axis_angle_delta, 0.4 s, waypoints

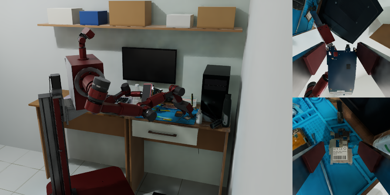R 738 -61 37, 55 14 -82, 25 -97 1, 64. L 584 108 166, 69 -71 14, 32 47 83, 55. Camera -252 -1654 848, 35 87 -34, 93 -38 0

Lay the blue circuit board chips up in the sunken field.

right position: -5.9 4.2 5.8; rotation: 0.79 0.59 -0.17 24.6; gripper: 6.2
left position: 0.0 0.0 0.0; rotation: -0.57 0.81 0.11 0.1; gripper: 4.3
